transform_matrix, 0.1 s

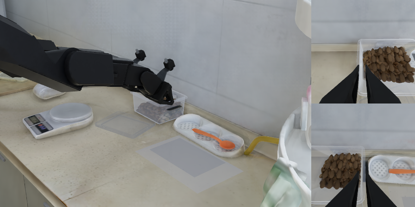R 706 -44 79, 72 0 -69, 1 -100 1, 15. L 702 106 76, 71 0 -70, 1 -100 1, 14. Camera -137 -1043 621, 57 72 -39, 79 -62 0
right matrix: 0.694 0.009 0.720 0.706 0.011 -1.000 0.002 -0.044 0.719 0.007 -0.694 0.079; gripper: 0.015
left matrix: 0.699 0.007 0.715 0.702 0.013 -1.000 -0.002 0.106 0.715 0.011 -0.699 0.076; gripper: 0.014

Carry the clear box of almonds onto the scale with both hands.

right matrix: 0.694 0.008 0.720 0.706 0.010 -1.000 0.001 -0.044 0.720 0.007 -0.694 0.079; gripper: 0.002
left matrix: 0.699 0.007 0.715 0.702 0.014 -1.000 -0.003 0.106 0.715 0.012 -0.699 0.075; gripper: 0.000
